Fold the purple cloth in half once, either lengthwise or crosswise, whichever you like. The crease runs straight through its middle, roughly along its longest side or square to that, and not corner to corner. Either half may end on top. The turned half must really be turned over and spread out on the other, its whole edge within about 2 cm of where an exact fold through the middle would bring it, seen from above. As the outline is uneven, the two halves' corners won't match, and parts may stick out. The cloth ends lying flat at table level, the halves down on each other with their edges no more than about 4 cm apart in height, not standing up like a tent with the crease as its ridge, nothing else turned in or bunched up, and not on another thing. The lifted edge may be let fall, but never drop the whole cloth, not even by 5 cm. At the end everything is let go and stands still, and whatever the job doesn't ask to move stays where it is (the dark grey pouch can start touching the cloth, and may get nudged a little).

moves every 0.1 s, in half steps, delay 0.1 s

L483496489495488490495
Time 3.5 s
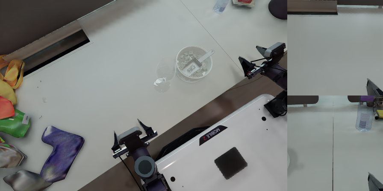C574 R608673346446525581584505554091 L484675272457528586589498546092

L467492477488478481495
L449486465487470475492
L441486458487470475494
L466492476494484484500
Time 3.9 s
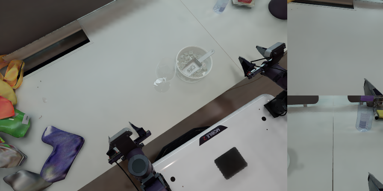C574 R608673346446525581584505554091 L476674267448540575580492560084

L467492477494486484494
L454492468491480477494
L464490475492484486500
L466492476492486486494
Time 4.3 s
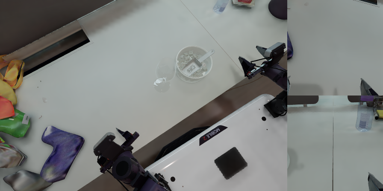C574 R608673346446525581584505554091 L468673261443550565569486571078

L455494467490482479495
L464492475492486486500
L466496476492486486494
L454498468488480481494
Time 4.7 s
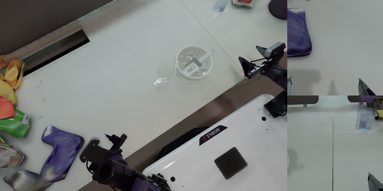C574 R608673346446525581584505554091 L461672256443560555559483579072

L462496474491484487500
L462498471491484485494
L451500464488478478495
L462498474490484486500
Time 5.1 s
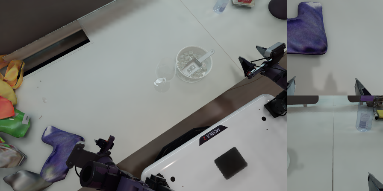C574 R608673346446525581584505554091 L452672250444570544546482587064

L464502470490482486494
L454504461490476479494
L463500469491482485500
L463504469491482485494
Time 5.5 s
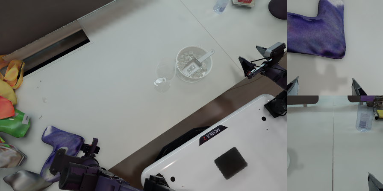C574 R608673346446525581584505554091 L444672244447578533533484593058

L454506464488476478494
L464504470491482485500
L467506467491480485494
L459508464490476479495
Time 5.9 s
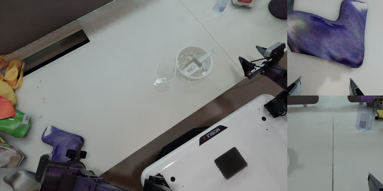C574 R608673346446525581584505554091 L436673239453585522521487597052

L466506471491480485500
L475508472491482485494
L474508474491484485494
L472508473492484486500
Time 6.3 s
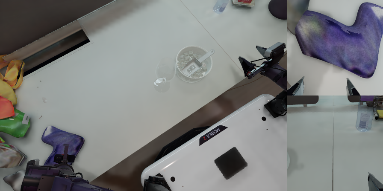C574 R608673346446525581584505554091 L429674235460591512508490599045

L479506477493486489500
L489502484495490492500
L492502486494490491495
L492502486495490490495
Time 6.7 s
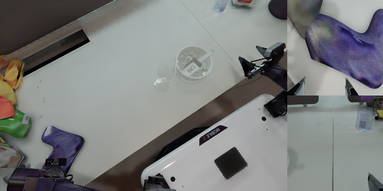C574 R608673346446525581584505554091 L424675232465593507501493600042

L492502486495488490500
L494504487494488491500
L494504487492488490500
L492502486492490490500
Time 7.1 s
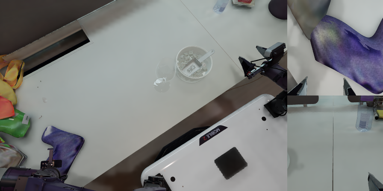C574 R608673346446525581584505554091 L422676230469595502494496600039

L498500489495492492500
L503500492498496496500
L505500496
L505500496
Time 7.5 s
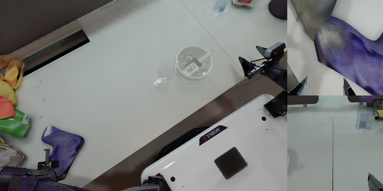C574 R608673346446525581584505554091 L421676229472596499491498600039

L505500496
L504500498
L504500498
hold
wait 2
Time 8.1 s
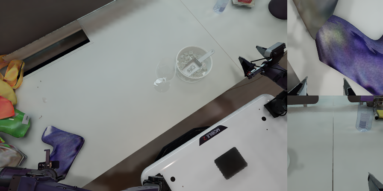C574 R608673346446525581584505554091 L421676228473596499490499600039

hold
L487520487500492493500
L474540474502482485500
L473562471505478482500
L481564478505480484500
L486550491505486489500
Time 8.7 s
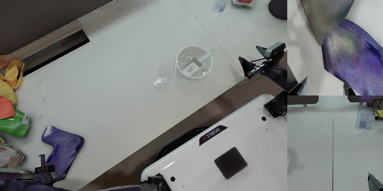C574 R608673346446525581584505554091 L417685224482598496480500598039

L487540499503490495500
L488534500504492498500
L491534499504494498500
L496530500502496497500
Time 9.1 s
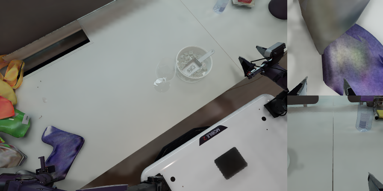C574 R608673346446525581584505554091 L415692223487599496474500596039

L499524502502496497500
L499520502
L499518502
L499520502
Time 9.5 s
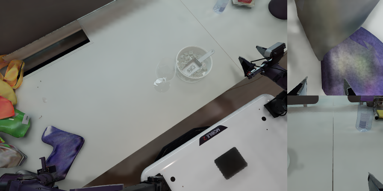C574 R608673346446525581584505554091 L415696222488599496472500596039

L499520502
L499522502
L501520503503500499461
L502516501503500499461
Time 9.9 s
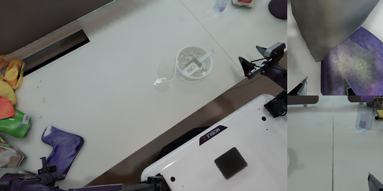C574 R608673346446525581584505554091 L414697223487599497472499596032

L507514497499500497475
L507516504502502497491
L506514506503502495491
L506514506503502495491
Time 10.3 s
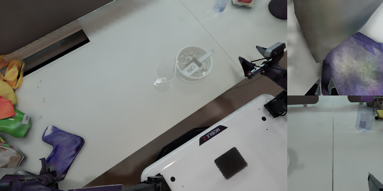C574 R608673346446525581584505554091 L414698222486599496471500596009

L507512504
L507512504
L505512503
L507512504
L507512504
L508512503
L507512504
L505512503
L508512503
L506512502
L506512502
L506512502
L505512503
L505512503
L506512502
L512504515
L518496528
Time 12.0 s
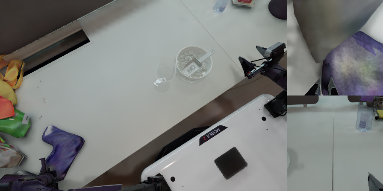C574 R608673346446525581584505554091 L414698222487599496471500596009

L529490547
L537484561
L532468551
L518452535
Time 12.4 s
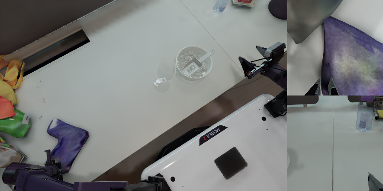C574 R608673346446525581584505554091 L419697230489599497473500596009

L509434515500500519492
L508426505498502537492
L508420514495510544492
L502420527495516544492
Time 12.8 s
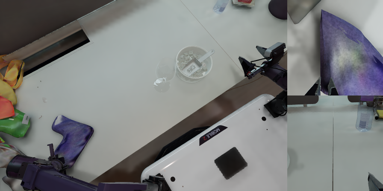C574 R608673346446525581584505554091 L423686234478597498475496597009

L503426544487520539492
L503434552480524535492
L505448560476526527492
L506456561475526524492
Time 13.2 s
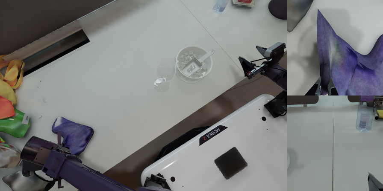C574 R608673346446525581584505554091 L425675244457590496490500600009

L500466540482518517492
L498472544483516515492
L499476554479520515492
L501482550482518510492
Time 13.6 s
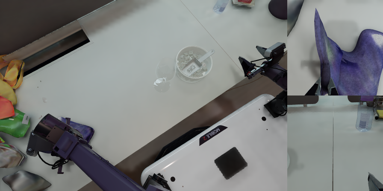C574 R608673346446525581584505554091 L427672254449586492504512599009

L501494548481514507492
L502502553477512507492
L503504552481512504492
L502512546481510504492
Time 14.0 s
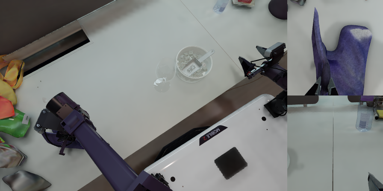C574 R608673346446525581584505554091 L429674266447584488517524596009

L499520547478510505492
L501516536483508504492
L498518529486506503492
L493524529482506503492
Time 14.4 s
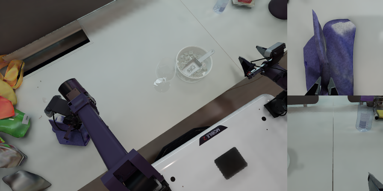C574 R608673346446525581584505554091 L431680274447583483524535591009

L496532528483506501492
L497524519486506500492
L493508515492502505514
L493500515496500507514
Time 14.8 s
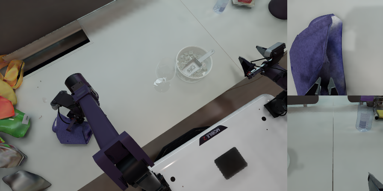C574 R608673346446525581584505554091 L431687279448582477529542586010

L495486518498500506529
L494476517500498504520
L494454506511498498511
L496440495521500490500
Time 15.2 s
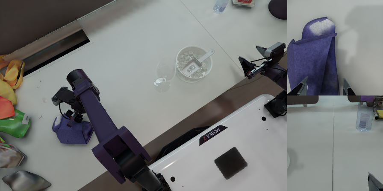C574 R608673346446525581584505554091 L432687283448582478530542585039

L499418483530500483500
L500406474532502483500
L506414457531502482500
L508426443529504480500
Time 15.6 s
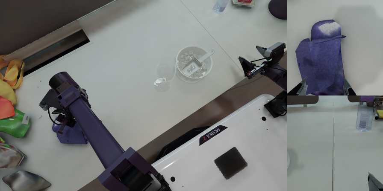C574 R608673346446525581584505554091 L431674279457590493532523592040

L508452453522504483505
L507470471516504489505
L506484487511504493500
L503486488509504496500
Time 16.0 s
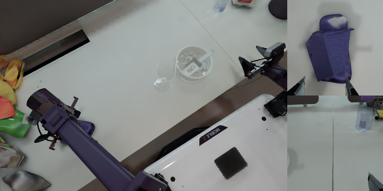C574 R608673346446525581584505554091 L432666271467594505534507594044

L501484487509502496500
L501482487509502496500
L501482487508502498500
L500484493507502500500
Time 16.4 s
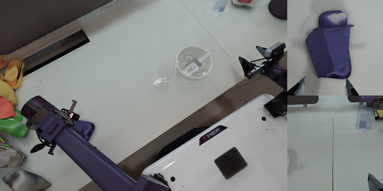C574 R608673346446525581584505554091 L433665268471595510535501594044

L501488498
L500490500
L500490500
L500488500
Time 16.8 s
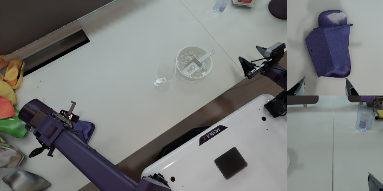C574 R608673346446525581584505554091 L433665268472595512535499594044

L500488500
L498492499
L497494501
L497496501
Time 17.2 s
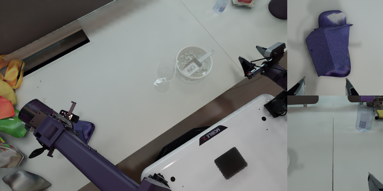C574 R608673346446525581584505554091 L433664268471595512535499594044

L499496502
hold
hold
hold
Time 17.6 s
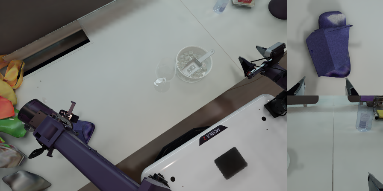C574 R608673346446525581584505554091 L433664268471595513535498594044

hold
hold
hold
hold
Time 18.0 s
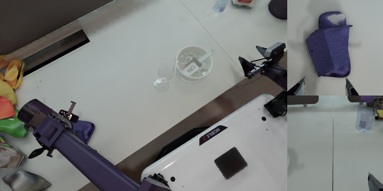C574 R608673346446525581584505554091 L433664268471595513535498594044

hold
hold
hold
hold
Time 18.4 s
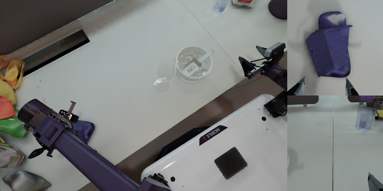C574 R608673346446525581584505554091 L433663268471595513535498594044

hold
hold
hold
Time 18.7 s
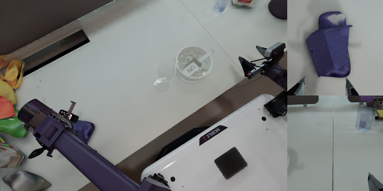C574 R608673346446525581584505554091 L433663268471595513535498594044

hold
hold
hold
hold
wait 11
done
